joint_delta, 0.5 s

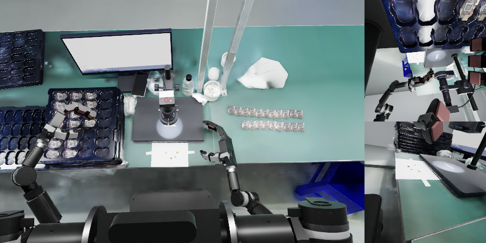R joints 104 -76 -143 -51 71 -43 24, 412 -187 92, 53 74 41, 62 -1 -78, 117, tips -37 85 167, 68 209 226, 67 236 200, 59 258 171. L joints 80 85 62 106 118 59 -6, 459 359 331, 25 -88 40, -61 18 77, 86, tips -26 -96 161, 0 -184 190, -5 -210 167, -5 -228 136. Camera 60 -48 1466, 34 -2 -94, -4 -100 1

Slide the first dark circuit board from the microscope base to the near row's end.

R502494498507497497499500t500500500i500500500m500500500r502500499 L500500500500500500500499t501500500i500500500r500500500
